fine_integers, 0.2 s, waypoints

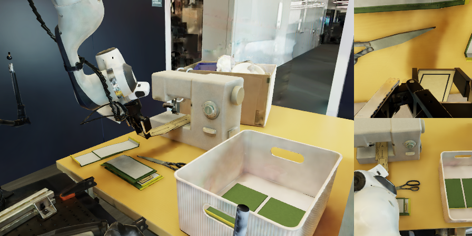R 606 230 92, 38 1 -93, -3 100 0, 52. Camera 73 -566 493, 63 70 -33, 75 -66 0
60630,22971,9166,-432,27563,101,5235

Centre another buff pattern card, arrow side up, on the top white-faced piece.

57936,23123,9677,3168,27511,-616,1304
